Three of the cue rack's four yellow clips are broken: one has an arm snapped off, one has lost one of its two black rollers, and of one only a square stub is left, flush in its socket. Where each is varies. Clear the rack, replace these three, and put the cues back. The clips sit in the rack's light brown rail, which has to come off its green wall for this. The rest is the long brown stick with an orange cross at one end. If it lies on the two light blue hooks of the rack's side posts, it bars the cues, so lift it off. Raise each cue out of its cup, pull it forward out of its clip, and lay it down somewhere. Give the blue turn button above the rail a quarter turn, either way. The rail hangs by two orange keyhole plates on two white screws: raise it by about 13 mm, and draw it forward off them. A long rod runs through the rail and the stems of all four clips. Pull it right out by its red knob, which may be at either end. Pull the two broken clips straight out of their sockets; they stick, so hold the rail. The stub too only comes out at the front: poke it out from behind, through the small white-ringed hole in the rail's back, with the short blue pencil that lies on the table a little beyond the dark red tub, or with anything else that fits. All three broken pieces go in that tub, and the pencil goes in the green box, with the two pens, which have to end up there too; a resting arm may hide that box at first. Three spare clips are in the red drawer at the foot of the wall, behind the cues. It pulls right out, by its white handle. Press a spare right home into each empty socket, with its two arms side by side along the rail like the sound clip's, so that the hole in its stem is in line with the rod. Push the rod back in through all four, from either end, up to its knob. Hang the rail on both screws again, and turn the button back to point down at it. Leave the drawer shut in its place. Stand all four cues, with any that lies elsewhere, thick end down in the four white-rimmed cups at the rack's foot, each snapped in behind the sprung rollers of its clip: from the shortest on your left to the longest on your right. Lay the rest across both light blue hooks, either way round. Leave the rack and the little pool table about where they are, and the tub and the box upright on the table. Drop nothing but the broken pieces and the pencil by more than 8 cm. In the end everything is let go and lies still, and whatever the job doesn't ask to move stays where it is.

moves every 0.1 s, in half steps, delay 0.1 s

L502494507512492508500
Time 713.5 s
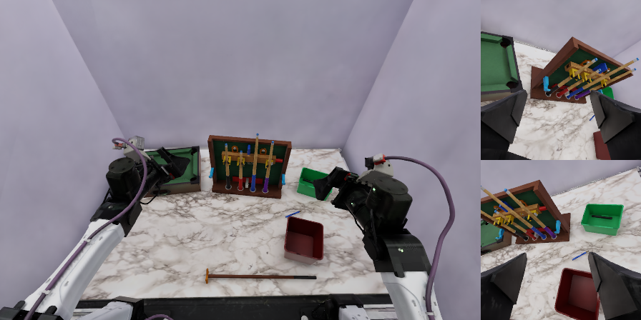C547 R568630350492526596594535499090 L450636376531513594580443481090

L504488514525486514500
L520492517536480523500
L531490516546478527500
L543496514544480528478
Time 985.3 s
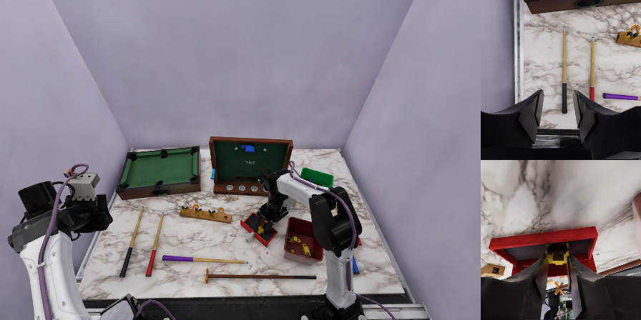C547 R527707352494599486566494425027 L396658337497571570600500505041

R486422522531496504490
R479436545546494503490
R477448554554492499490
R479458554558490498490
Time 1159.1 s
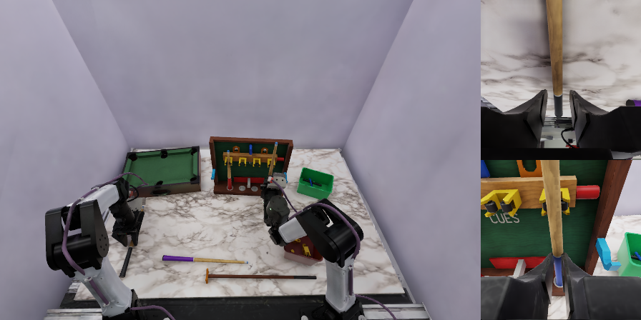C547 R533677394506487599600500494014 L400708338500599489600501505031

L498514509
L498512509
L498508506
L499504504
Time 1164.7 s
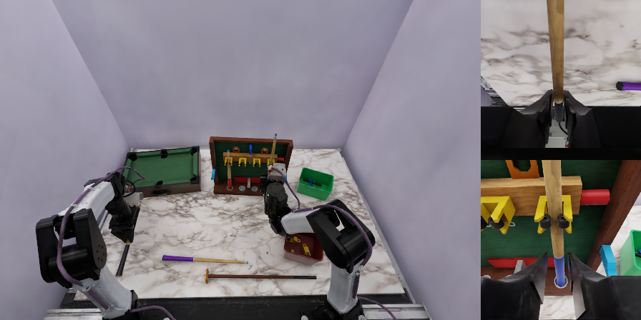C547 R533677399505501600600501495031 L402697338501600496600499504013

R516488439506512505500 L552438535543500493490
R506502441498502499500 L561442530541496493490
R493518457491492495500 L563444531541492493490
R492534464485486490500 L564448530539492495490
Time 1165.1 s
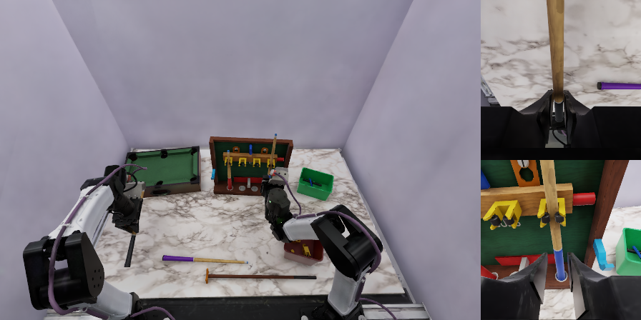C547 R534673392507497600600503493031 L409688342502599516600498503013

R486540458481480486500 L569440537545492494490
R484544454476476485500 L568436544546490496490
R484544454476476485500 L562444541542490497490
R484544454475474483500 L563444547544490499490
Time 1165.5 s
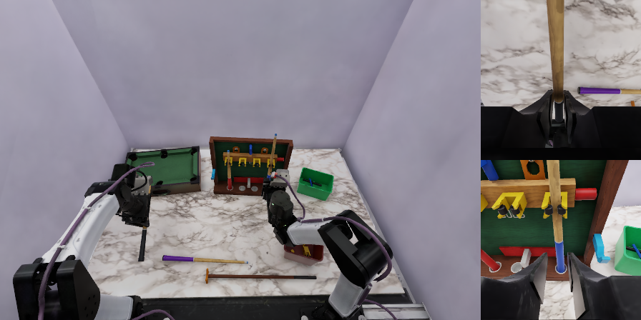C547 R533673388500500600600501500031 L420682345503595532600496503013

R484548454470472482500 L563444550547490498490
R486554456469472481500 L559444551545490500490
R491556450467470479500 L563438555549490498490
R494558444466468478500 L563436561549490498490
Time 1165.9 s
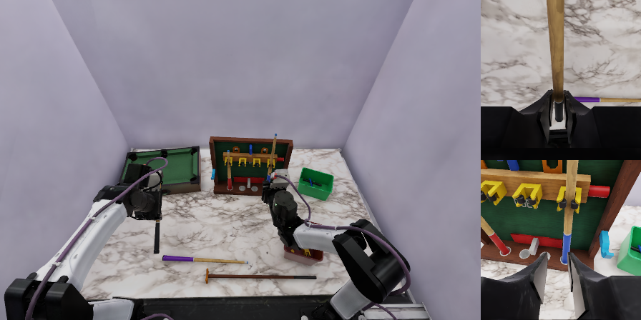C547 R530672384488506599599498512031 L431677349503589546600495502013

R499564441465470480500 L562436560549490498490
R507560437465470480500 L563436561551492497490
R510558434463470481500 L565432562554492497490
R513558431463470481500 L565430562555494495490
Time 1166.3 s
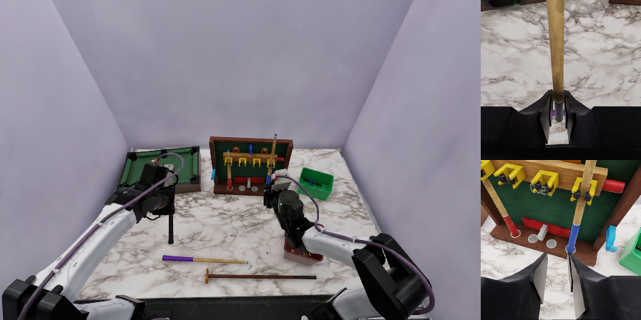C547 R529672378475515596596495526031 L443672355503580560600496500013

R513558424461468481500 L568426565556494494490
R514564417461466481500 L571424568556496491490
R517570414458466481500 L571424568556496491490
R521568409459464483500 L574428567555496489490
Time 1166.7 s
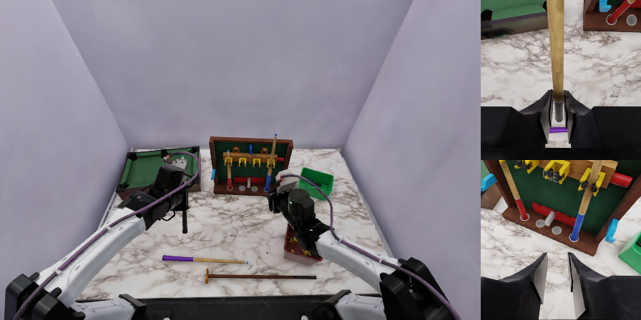C547 R531670370463524590592494539031 L454667360506567574600496496013

R524564406458464484500 L577434567553496491490
R525560405459464486500 L575438566552496490490
R526556398460460488500 L578438563552498490490
R526552392460458491500 L579436561553500488490
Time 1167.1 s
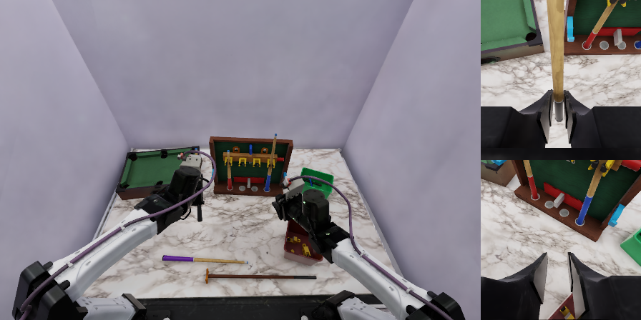C547 R535670360453534581585495552031 L467662367509553584600495492013

R521548401463460494500 L569438555550500488490
R528530407470464495500 L574448552548504491490
R536514417476466497500 L577458549546504493490
R530508436482472500500 L561460540539504495490
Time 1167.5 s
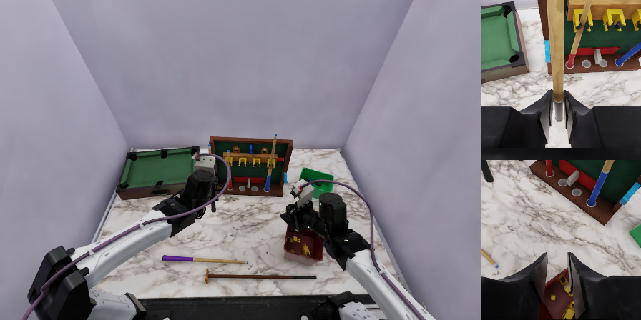C547 R542671349443543570577499563031 L478661372514539591599495487013

R536500438484472500500 L559470539538504493490
R538506435483468498500 L556472539539504495490
R532512443481472497500 L546466535536502492490
R527506473489490498500 L555462540543502490490
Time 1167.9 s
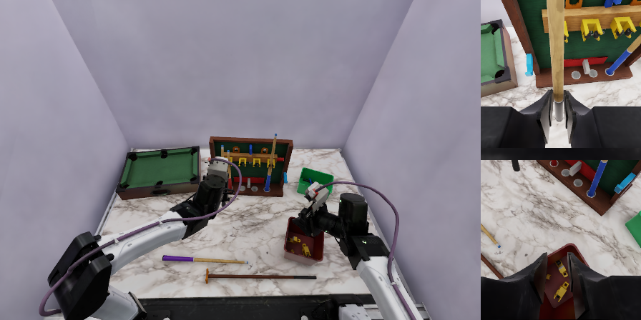C547 R551668344439544566573499568031 L488663377517529594598498483013

R510506498493502499500 L555446546554502487490
R502510504494504500500 L557432553564502482490
R502510504494504500500 L554432550570502481490
R500510503493502502500 L544430544564502482490
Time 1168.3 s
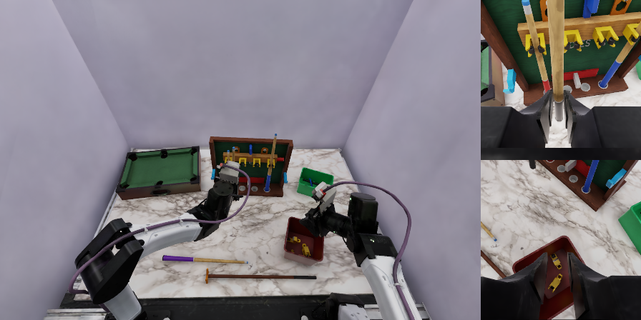C547 R554667343440545566573497568031 L497666382521514597598500479013

R499512502492502503500 L538424539561502479490
R497512500490502502500 L529446534541502483490
R497512500490502502500 L523464531525502487490
R498512499493502502500 L520474528514502491490
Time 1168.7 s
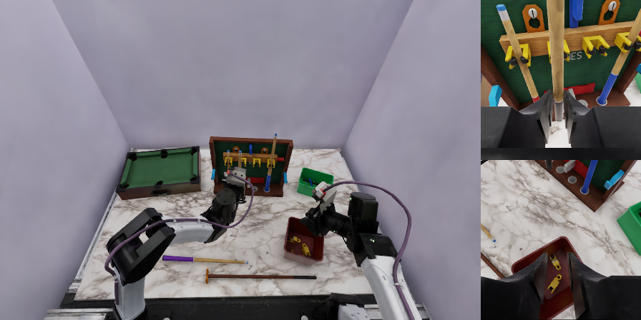C547 R555667343440545566573497568031 L502669388522498597597503478013

R498508499493502502500 L516464524512502489490
R500504497 L513466525511502491490
R500504497 L509472526509502489490
R500504497 L507470525511502491490
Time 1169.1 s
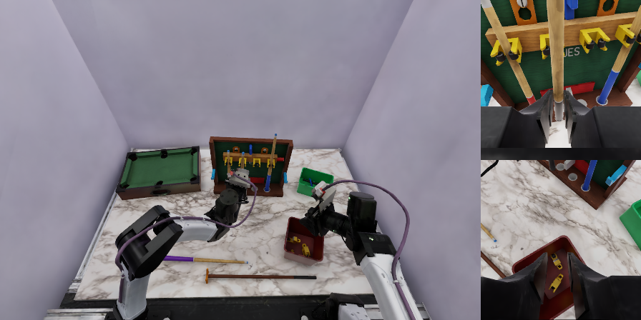C547 R554668343440546566574500567031 L504672389523498597597504477013

L505472528511500491490
L503468527512500489490
L506462527513502488490
L504468525512500489490
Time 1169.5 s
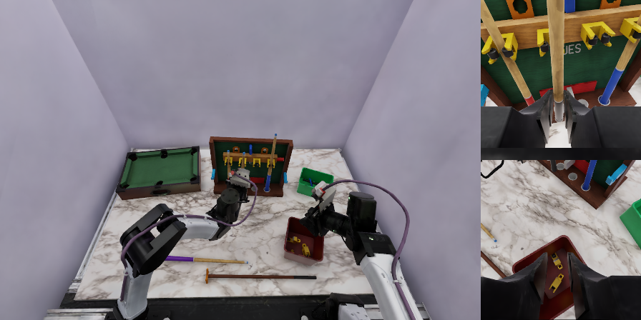C547 R554668343440546566574500567031 L504675391523499597597504477013

L502474525511500491490
L502478525509500492490
L500484524507500492490
L500484521505500494490
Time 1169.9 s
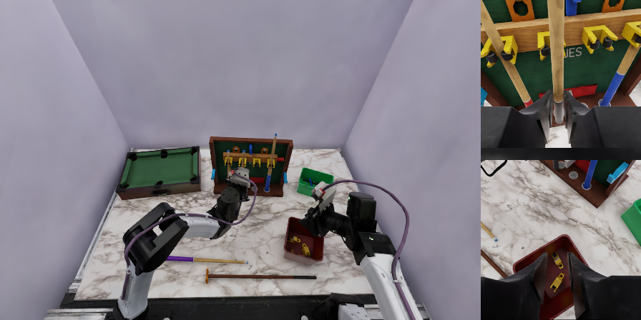C547 R554668343440547565574501567031 L505674393522497597597503478013

L500484518505500494490
L498484517505500494490
L500484516505500494490
L500486516504500495490
L500484516505500494490
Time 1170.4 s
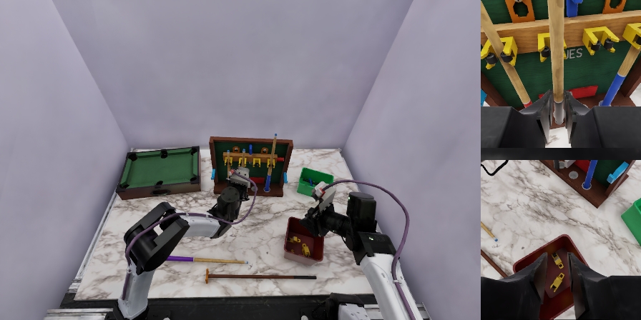C547 R554668343440547565574501567031 L505674394522497597597503478013

L499484513504500495490
L499486507
L500486503
L502486501
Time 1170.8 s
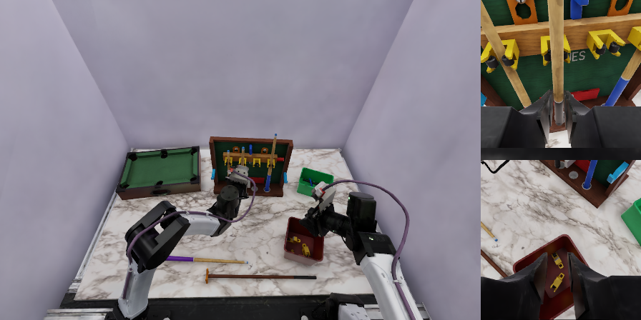C547 R554668343440547565574501567031 L504674396522497597598502478013

L503486500
L503486500
L503488500
L503490500
L501490498
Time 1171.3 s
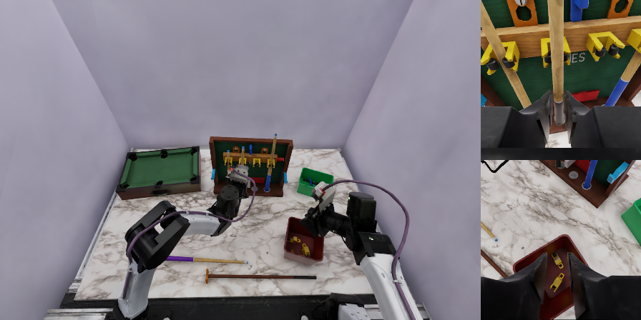C547 R554668343440547565574501567031 L504674396522496597598502478013

L501492498
L501494498
L501494498
L501494498
L501494498
L500496500
hold
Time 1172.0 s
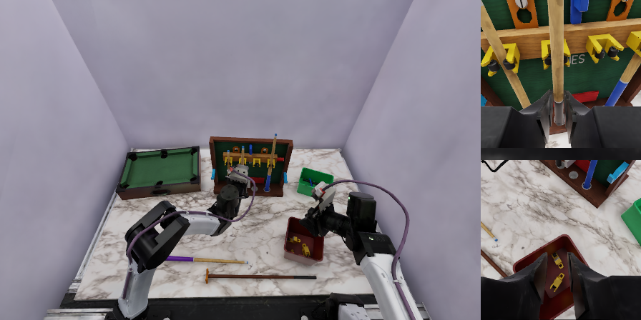C547 R554668343440547565574501567031 L504673396522495597598501478013

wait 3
L500474497517500493490
L500450494530502487490
L498464496526502488490
L495498496514500496490
L495532496500500506490
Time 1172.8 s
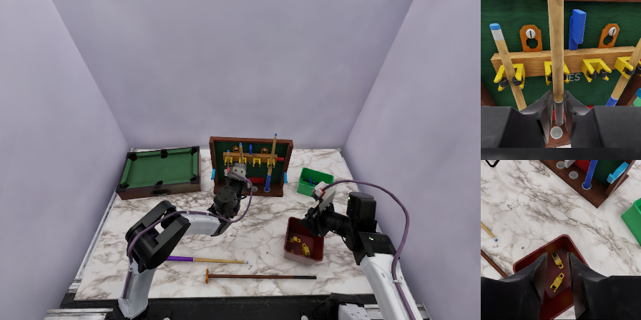C547 R554668343440547565574501567031 L505666396522483596597496477013

L497540495496500507490
L495546496494500510490
L495552496492500512490
L495558496491500513490
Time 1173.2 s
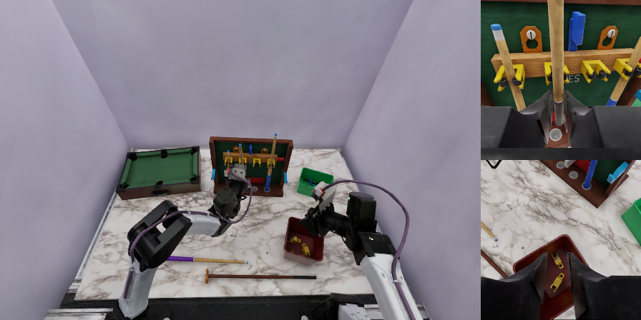C547 R554668343440547565574501567031 L505666396522481596597496477013

L497558495491500513490
L497556495491500513490
L495552496492500512490
L494548495492500512490
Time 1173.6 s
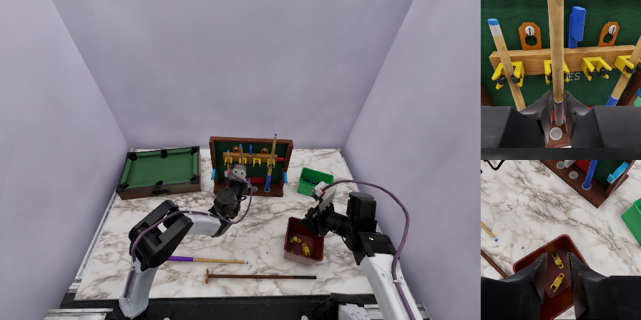C547 R554668343440547565574501567031 L505667396522482596597496477013

L494548495492500512490
L494548495491500511490
L495544496492500509490
L497530497495500506490
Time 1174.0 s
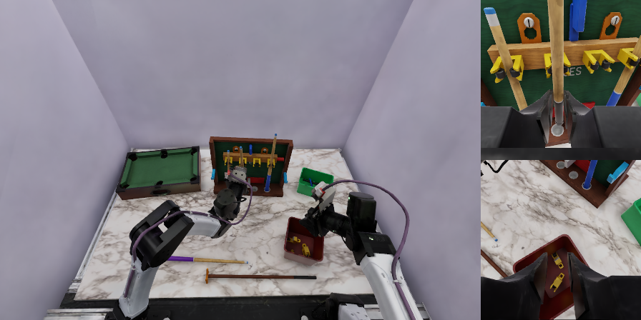C547 R554668343440547565574501567031 L505670396522484596597498477013

L501514498
L500502500
hold
hold
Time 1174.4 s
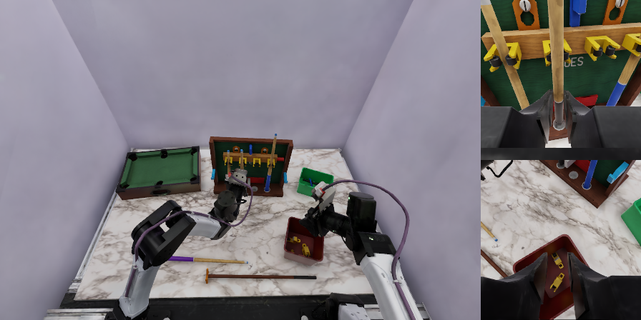C547 R554668343440547565574501567031 L504673395523486596597500477013

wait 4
L500504500499500502490
L502510501
L502514501497500503490
L502520501
L502524501496500505490
L502526501496500505490
L500520503
L502514501
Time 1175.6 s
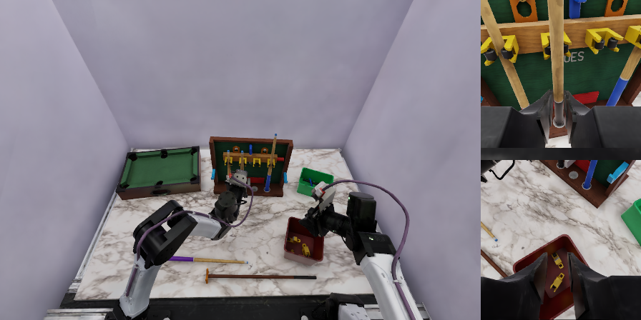C547 R554668343440547565574501567031 L504676396523488597597501477013

L502508501
L502506501
L500506500
L500506500
L500504500
L499504502
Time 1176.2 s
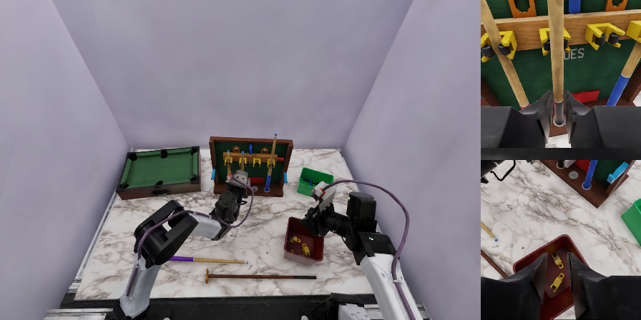C547 R554668343440547565574501567031 L504677396523489597597502477013

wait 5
L502516504489500504490
L502530507479500506490
L502532507479500506490
L499526510478498504490
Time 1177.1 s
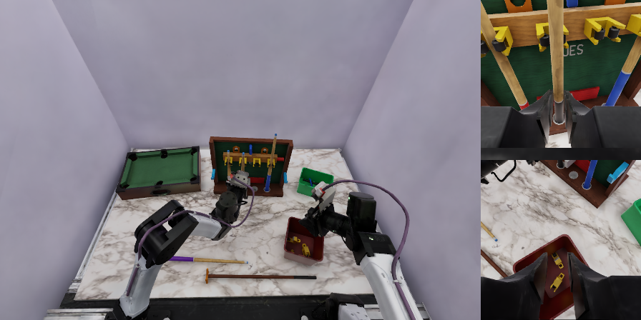C547 R554668343440547565574501567031 L505678396524491597597503476013

L496526510476498503490
L495526512473498503490
L495526512472500505490
L497510516477498501490
